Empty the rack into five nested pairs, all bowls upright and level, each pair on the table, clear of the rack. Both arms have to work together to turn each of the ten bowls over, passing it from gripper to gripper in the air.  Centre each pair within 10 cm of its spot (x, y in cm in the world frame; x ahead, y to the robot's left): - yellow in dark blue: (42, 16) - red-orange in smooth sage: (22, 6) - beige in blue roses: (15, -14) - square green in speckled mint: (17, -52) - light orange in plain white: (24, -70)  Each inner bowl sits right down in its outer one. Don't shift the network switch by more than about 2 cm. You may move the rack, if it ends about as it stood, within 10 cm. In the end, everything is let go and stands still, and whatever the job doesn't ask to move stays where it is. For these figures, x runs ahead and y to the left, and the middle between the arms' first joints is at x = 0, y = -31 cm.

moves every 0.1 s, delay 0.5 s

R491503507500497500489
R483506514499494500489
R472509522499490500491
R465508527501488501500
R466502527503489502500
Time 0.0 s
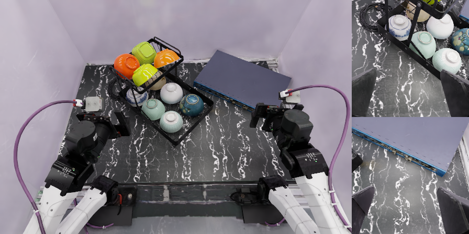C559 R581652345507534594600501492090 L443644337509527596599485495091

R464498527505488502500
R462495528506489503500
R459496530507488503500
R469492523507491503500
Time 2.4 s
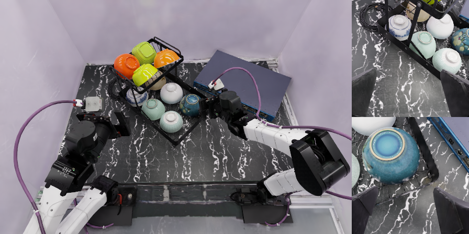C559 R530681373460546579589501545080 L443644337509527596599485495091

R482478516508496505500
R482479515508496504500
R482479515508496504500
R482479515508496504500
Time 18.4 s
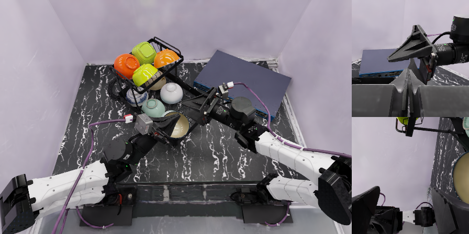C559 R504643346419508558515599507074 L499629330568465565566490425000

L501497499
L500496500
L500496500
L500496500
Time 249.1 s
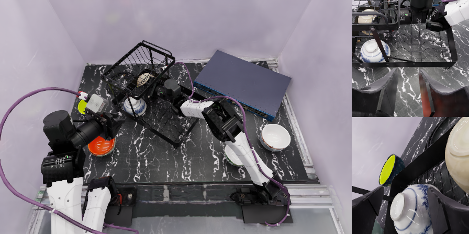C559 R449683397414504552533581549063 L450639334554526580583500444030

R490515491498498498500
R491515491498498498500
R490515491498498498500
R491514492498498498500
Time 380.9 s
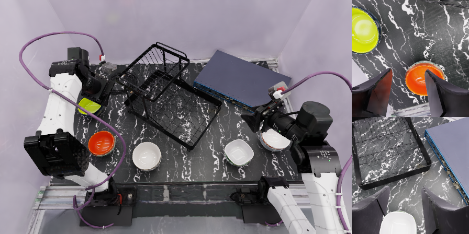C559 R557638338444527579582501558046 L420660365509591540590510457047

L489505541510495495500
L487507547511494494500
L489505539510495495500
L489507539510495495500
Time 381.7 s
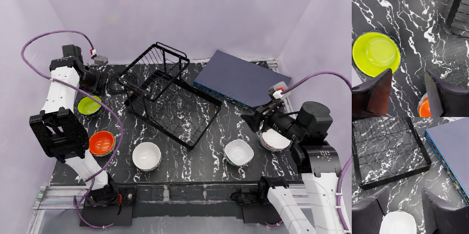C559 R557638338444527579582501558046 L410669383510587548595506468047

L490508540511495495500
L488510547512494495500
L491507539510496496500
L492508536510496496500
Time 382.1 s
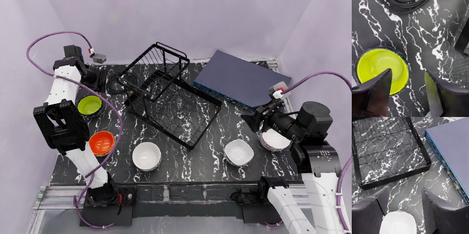C559 R557638338444527578582501558046 L407675392509585551597505474047

L492505533510496497500
L492502535511496497500
L492503533510496497500
L493500527509497498500
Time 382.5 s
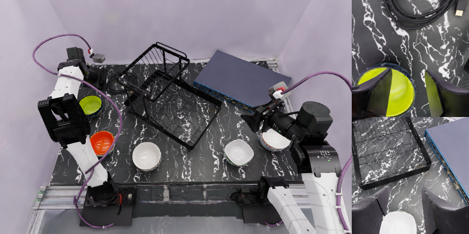C559 R557638338444527578582501558046 L404682401509583555598503480047

L493497524508498498500
L493495522508498498500
L493494522508498499500
L494496519508498499500
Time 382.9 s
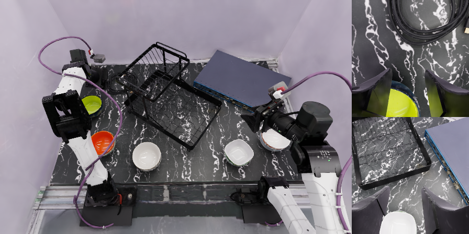C559 R557638338444527578582501558046 L403688407508582557599501485047

L494496518507499499500
L493496518507499499500
L493497518507499499500
L494496516506499499500
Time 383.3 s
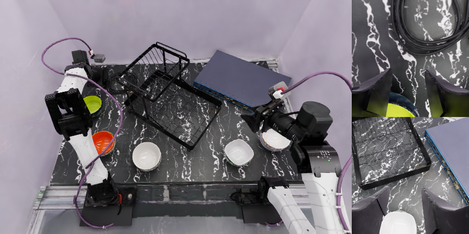C559 R557638338444527578582501558046 L402691411507580559599500488047

L494493514506499499500
L494490513506500500500
L495488512506500500500
L495489511506500500500
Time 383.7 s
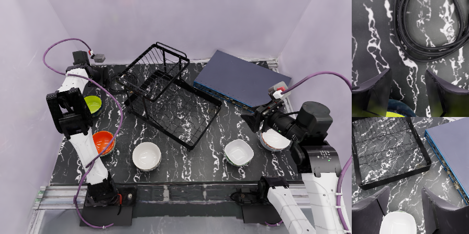C559 R557638338444527578582501558046 L402693414507579561599500489047

L495490511506500500500
L495491509505500500500
L497493507504501499500
L500496504
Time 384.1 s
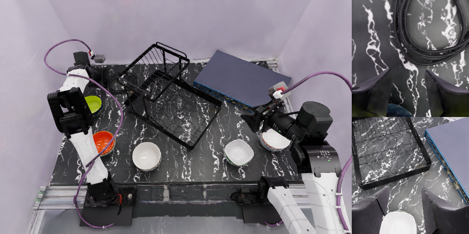C559 R557638338444527578582501558046 L401694414507579561600499490047

L502500501
L503503499
L502503499
L502503498
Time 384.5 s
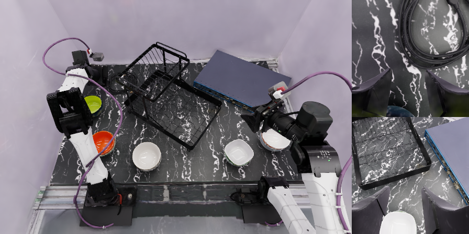C559 R557638338444527578582501558046 L400693416506577564600500491047

L501502498
L501502498
L501502498
L501502498
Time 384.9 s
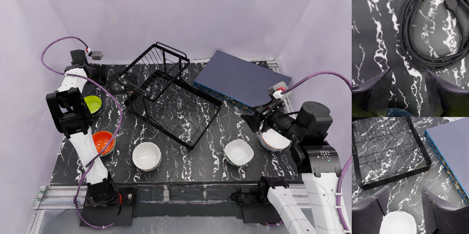C559 R557638338444527578582501558046 L400691418507575566600499490047

L501502498
L501502498
L501502498
L501502498
L501502498
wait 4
L500505509500499501500
L500512518
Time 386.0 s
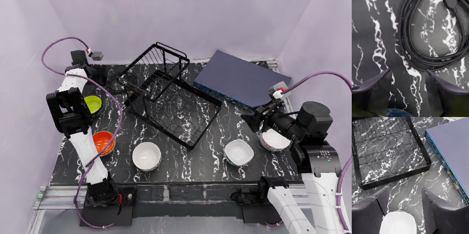C559 R557638338444527578582501558046 L400692417507575565599499490047

L499519528500497501500
L497522534500497501500
L499513526500497501500
L499509523501497501500
L498506518501496501500
L497504519501496501500
L498509516500497501500
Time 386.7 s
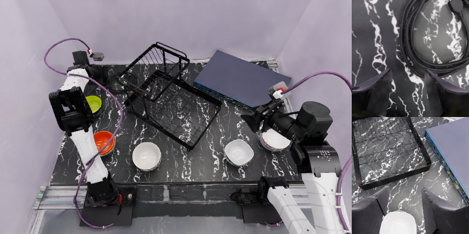C559 R557638338444527578582501558046 L399695420507576565600499490047

L500510512
L500510509
L500505506
L500503506
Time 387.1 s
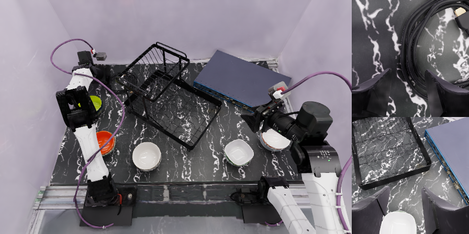C559 R557638338444527578582501558046 L399702428506576565600499492047

L500503505
L500503506
L500505506
L500506506
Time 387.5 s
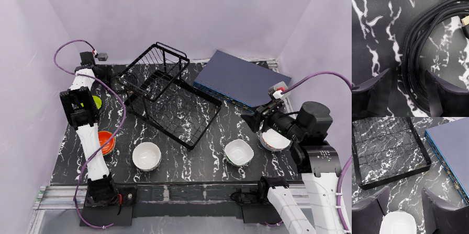C559 R557638338444527578582501558046 L399706431506576565600499492047

L499506505
L500506505
L500506504
L500506503
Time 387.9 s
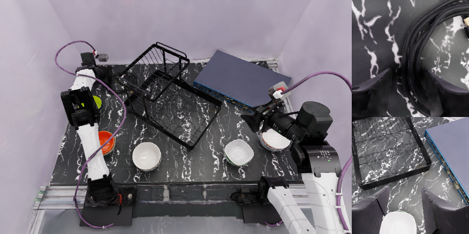C559 R557638338444527578582501558046 L399707431506576565600499492047

L500506503
L500506503
L500506502
L500505501499499500492
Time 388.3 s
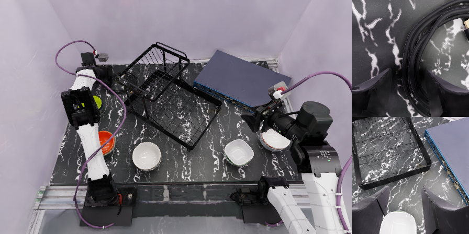C559 R557638338444527578582501558046 L399707432505576565600499492047

L500506499499499500492
L500505498499499500494
L500506497
L499505497
L500506497
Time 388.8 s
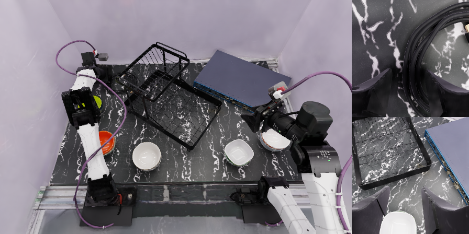C559 R557638338444527578582501558046 L399707433505575566600500494046

L500506497498500500493
L500506497498500500493
L500505496498500500494
L499505496
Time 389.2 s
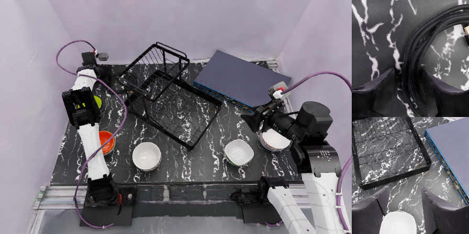C559 R557638338444527578582501558046 L399707434504575566600500494040

L499505496
L499505496
L499505496498500500493
L500505496498500500493
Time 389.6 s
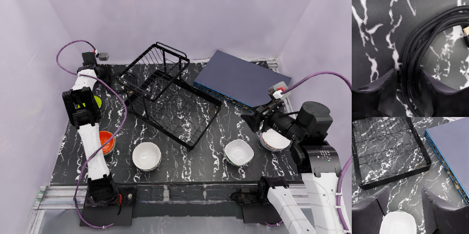C559 R557638338444527578582501558046 L399707434504574567600500494034

L500505496498500500494
L500505496
L499505496
L499505496
L499505496498500500492
L500505496498500500492
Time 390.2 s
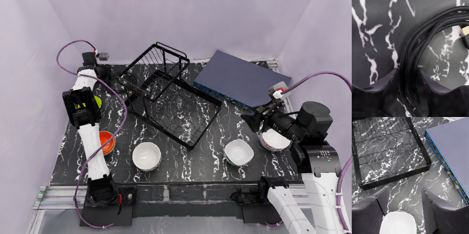C559 R557638338444527578582501558046 L399707434504574567600499494027

L500505496498500500492
L499505496
L499505496
L499505496
L500505496
L500505496
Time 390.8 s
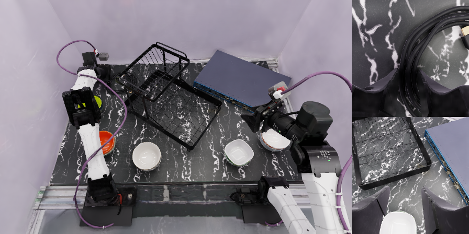C559 R557638338444527578582501558046 L399707434504574567600499494027

L499505496
L499505496
L499505496
L500505496
L500505496
L499505496
L499505496
L499505496
L500505496
L499505496
L500500497
L500494497
L501492496498498500490
L500491494498497500490
L501490489498493500490
L502489484498490500490
L503489479498488500490
L504489475497487500490
L504489474497487499490
L505489474497487499490
L505489475497487499490
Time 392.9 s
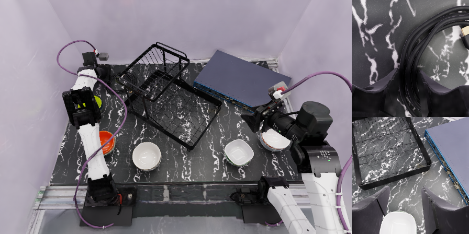C559 R557638338444527578582501558046 L399707434503574567600500496027

L505490475497487499490
L505491477497489499490
L504492479498490499490
L504493483498493499490
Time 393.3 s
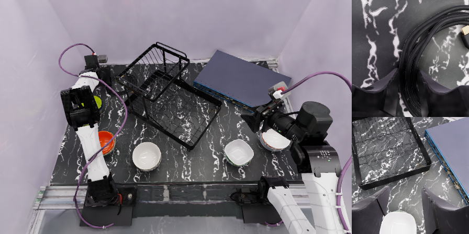C559 R557638338444527578582501558046 L400707429494574567600501508027

L504494485497495499490
L504496488497497499490
L504498488496498499490
L504498488496499499490
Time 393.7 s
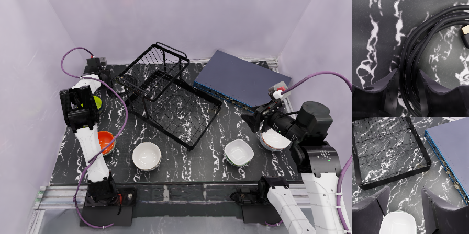C559 R557638338444527578582501558046 L400707424486574566598501519027

L504498488496499499490
L504498488496499499490
L504498489496499499490
L504498489496499498514
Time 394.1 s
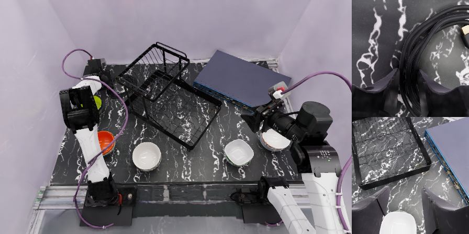C559 R557638338444527578582501558046 L400707423483573566597501524026

L504498489496499498500
L504498489496499498500
L506498489496500498490
L507498490496501498489
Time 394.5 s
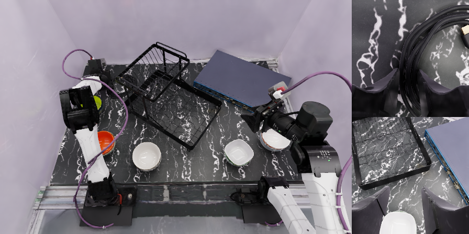C559 R557638338444527578582501558046 L400707423483573566597501524026

L506499490496501498491
L503498489496501499500
L503498489496501499500
L503498490496501499500
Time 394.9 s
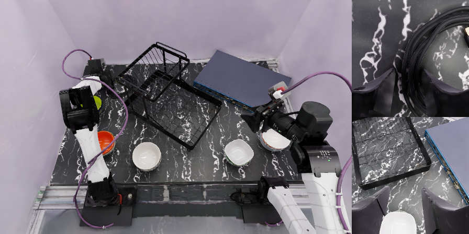C559 R557638338444527578582501558046 L399707422481573566596502526038

L502498491496501499507
L501497493497501500508
L501495495498501500512
L501495498499501500507
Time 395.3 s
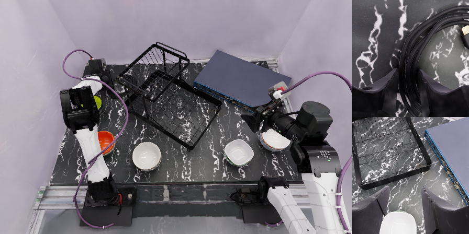C559 R557638338444527578582501558046 L401707422482573566597500526028

L501490499500501500507
L501486501
L500477499501505500500
L499468499502509500500
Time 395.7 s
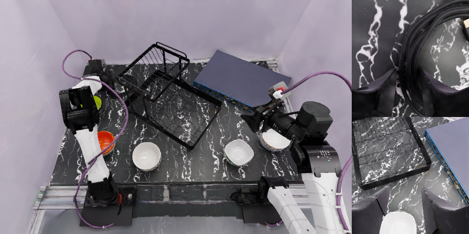C559 R557638338444527578582501558046 L401707420482575563596501526036

L497457499503515500500
L496446502505520500500
L490439506509521501500
L486434510512520502500
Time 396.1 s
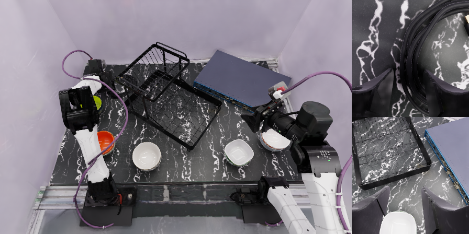C559 R557638338444527578582501558046 L401707418482577562596501526043

L487438516514515503500
L491444521515511503500
L494451525516507503500
L495455526516505503500
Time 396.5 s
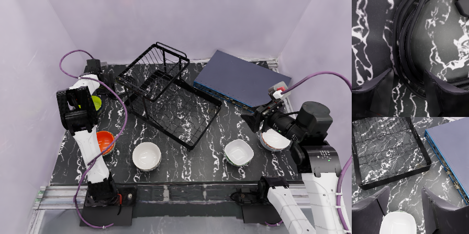C559 R557638338444527578582501558046 L404706412492583555599499515043

L493455527517504503500
L493455527517503503500
L492457526516502503500
L492464522514501503500
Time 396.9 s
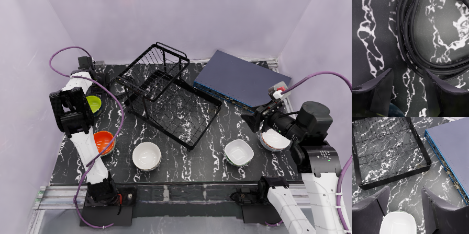C559 R557638338444527578582501558046 L402702409500584554600497503043

L494478516510500502500
L497495508504500501500
L499507502
L500510499
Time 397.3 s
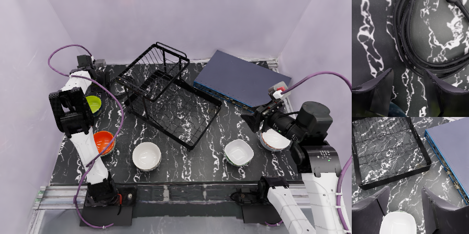C559 R557638338444527578582501558046 L402698411502582557600497500043

L501510499
L501510499
L501510499
L501510499
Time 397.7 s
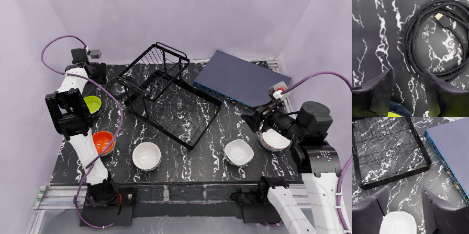C559 R557638338444527578582501558046 L400688416501575567600500499043

L501510499
L500509499
L501507499
L501503499
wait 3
L502489495502501500516
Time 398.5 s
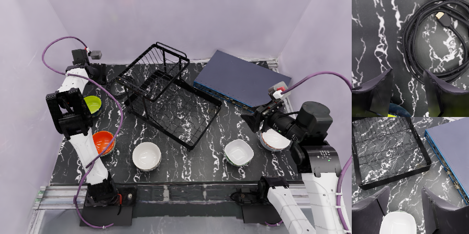C559 R557638338444527578582501558046 L400690416501575566600500499043

L503479492503502500516
L505463482506505499512
L508447472508508498500
L510434459511511498500
L510427453514512498500
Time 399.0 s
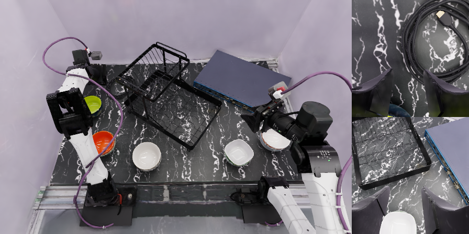C559 R557638338444527578582501558046 L400691416501576565600500499046

L513435444513513497500
L516446441512513496500
L519460446510513496500
L522471450508512496500
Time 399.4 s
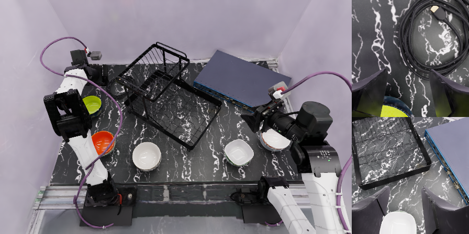C559 R557638338444527578582501558046 L401685412504574567600498495059

L523477455507512496500
L525481456506511496500
L525481455506510497500
L526481455506510497500
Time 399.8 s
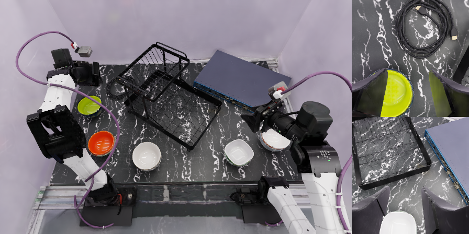C559 R557638338444527578582501558046 L403665398512564576599498487059

L528482455507510497500
L530484456507510496500
L531487457506509496500
L532488458506509495500
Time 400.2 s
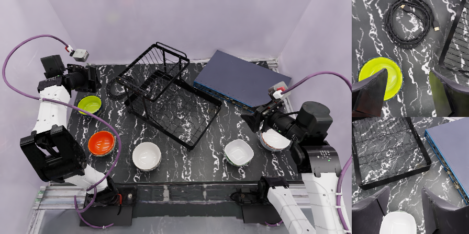C559 R557638338444527578582501558046 L409656385520558579598497478059

L532489459505509495500
L533491459505509495500
L533492459505509495500
L535494458505509494500
